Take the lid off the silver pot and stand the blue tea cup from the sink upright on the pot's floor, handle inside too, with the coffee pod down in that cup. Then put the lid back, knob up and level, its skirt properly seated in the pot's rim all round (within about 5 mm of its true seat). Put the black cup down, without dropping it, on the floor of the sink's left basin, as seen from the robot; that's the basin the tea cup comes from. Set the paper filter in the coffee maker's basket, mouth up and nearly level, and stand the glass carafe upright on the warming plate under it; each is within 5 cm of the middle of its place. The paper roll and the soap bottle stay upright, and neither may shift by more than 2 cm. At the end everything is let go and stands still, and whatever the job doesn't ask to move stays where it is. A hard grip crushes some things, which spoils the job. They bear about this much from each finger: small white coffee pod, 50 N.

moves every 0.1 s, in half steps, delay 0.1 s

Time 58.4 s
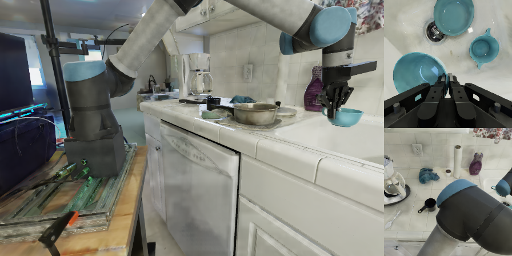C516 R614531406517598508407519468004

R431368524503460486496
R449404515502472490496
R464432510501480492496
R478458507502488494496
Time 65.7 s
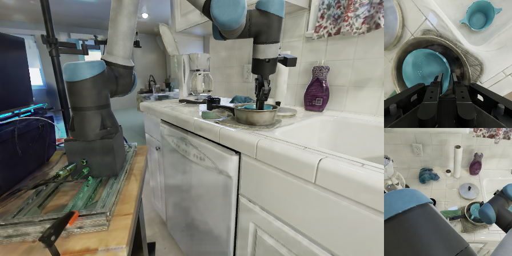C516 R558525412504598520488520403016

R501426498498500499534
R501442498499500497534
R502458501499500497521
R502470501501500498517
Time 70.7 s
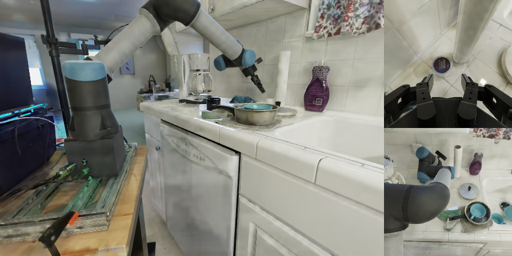C516 R600527516555582485473500404056

R537518509500500500516
R535518509
R535524504
R532530499
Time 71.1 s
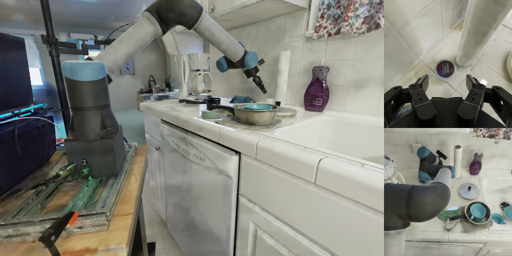C516 R604529518555582485473500404066

R532534495
R533538493
R531534492
R528534493
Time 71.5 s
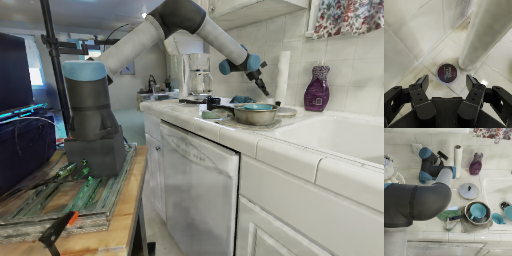C516 R608534517555582485473500404066

R526532493
R524528494
R520524492
R515516495500500500475
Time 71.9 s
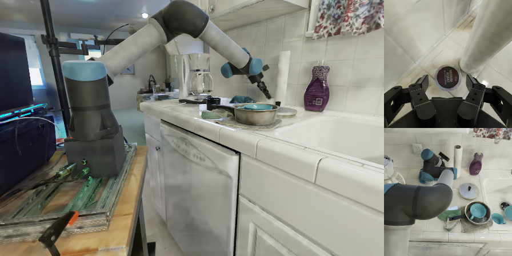C516 R610537517555582485473499404066

R510510495500500500475
R508506496500500500475
R505502498
R503502497500500500488
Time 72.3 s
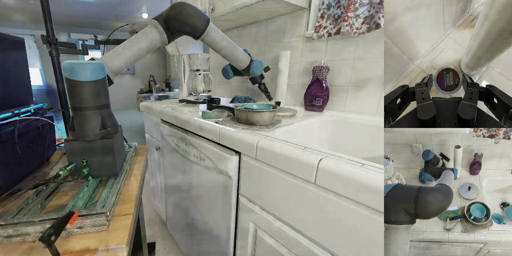C516 R611538517555582484473499404045

R503502497500500500495
R501502496500500500495
R501502498500500500495
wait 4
R486482503
R471460509
R453430510
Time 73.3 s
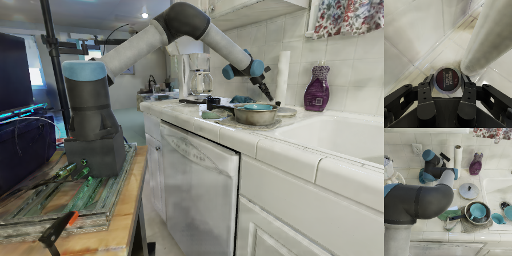C516 R611538516554582484473499404044

R440402512
R429376512
R423362512
R438386511
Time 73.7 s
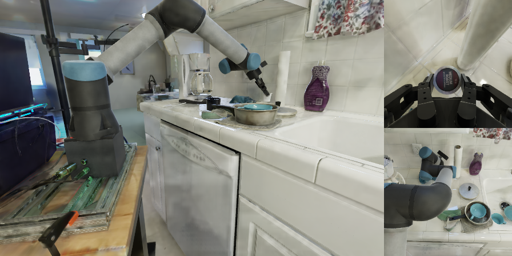C516 R604527517554583484473499404044

R456416509
R472444507
R485464505
R492474504
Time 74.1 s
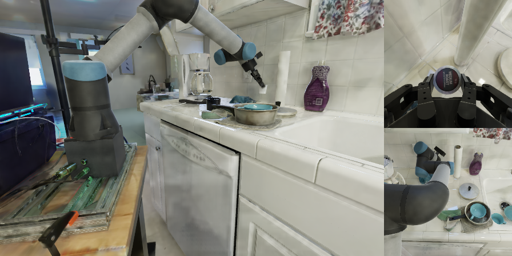C516 R599519518554583484473499404044

R495482502
R499488502
R499496502
hold
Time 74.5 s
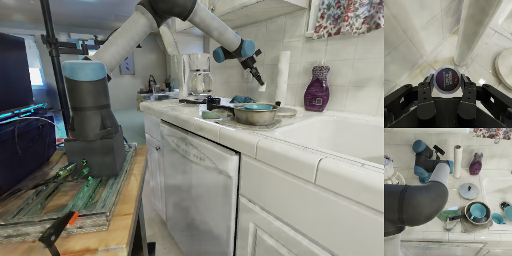C516 R598516518555582484473499404044

R502504501
R503504499
R503504499
R503504499
R503504499
R503504499
R503504499
R503504499
R503504499
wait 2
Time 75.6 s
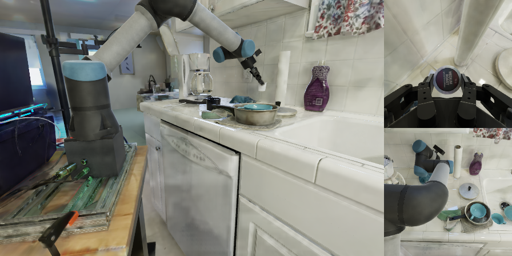C516 R598517518555582484473499404044

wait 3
R500498489
R501496458500502500490
R499494410500506500490
R496488351502510501490
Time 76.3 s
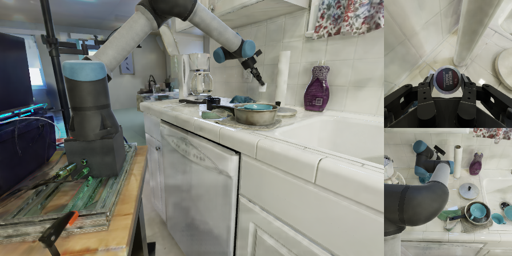C516 R598517514554582484473499404044

R486484296501514503490
R468482247501518503490
R470484293501514503490
R449486270501516503490
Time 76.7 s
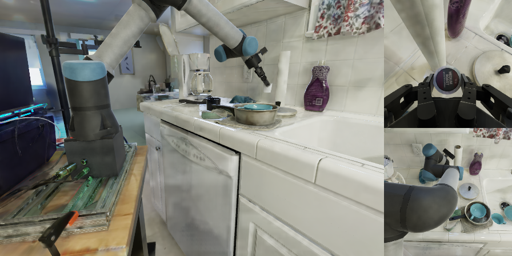C516 R597516491552583481467499405044

R425488254502518501490
R433490302500514500490
R410494283500516500490
R386498278502518501490
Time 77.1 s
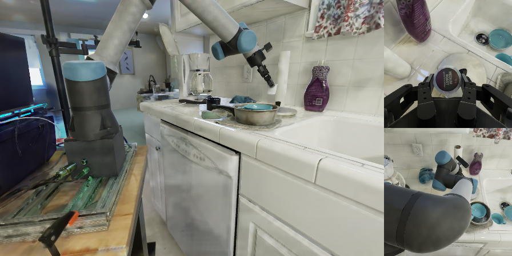C516 R589516462550584478461499408044

R364504270502520501490
R385504321502516501490
R377506333502514501490
R379508355500514500490
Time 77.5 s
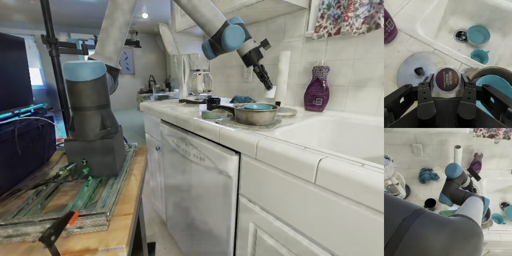C516 R576517440548584475455500411044

R385508374500512500490
R405506401500510500490
R433504434500506500490
R459500461
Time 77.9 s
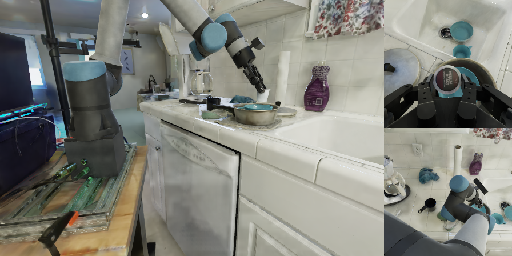C516 R563518425547584473450499413044

R477498481
R488498491
R493496497
R494496498
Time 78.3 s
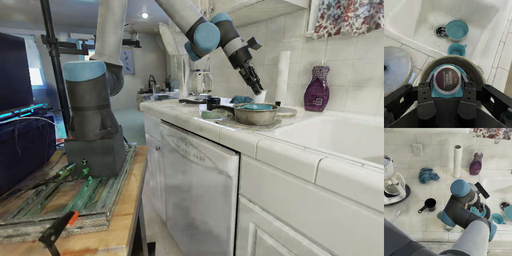C516 R561518423546584473450499413044

R496496499
hold
hold
hold
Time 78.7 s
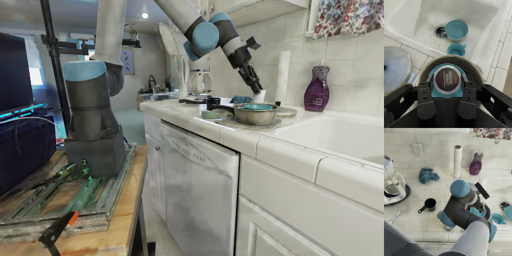C516 R561518423547584473450500413044

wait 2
R503512499
R503524497
R505536493
R505546491
R505544491
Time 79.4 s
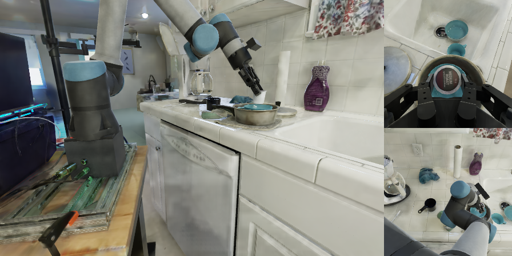C516 R561520422547584473450500413044

R502546494
R501548496
R501550498
R501554498
